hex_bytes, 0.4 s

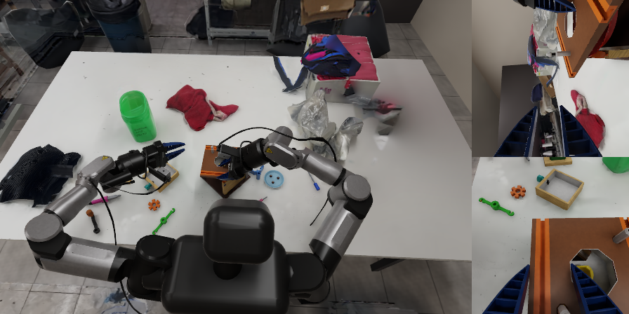R -60 891 522, -70 71 7, 9 0 100, 49. L -214 832 597, 81 21 54, -16 98 -14, 27. Camera 1051, 0 83 55, 100 0 0

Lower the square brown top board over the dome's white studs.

7BA80883E800800800F00800800800800800800BB1
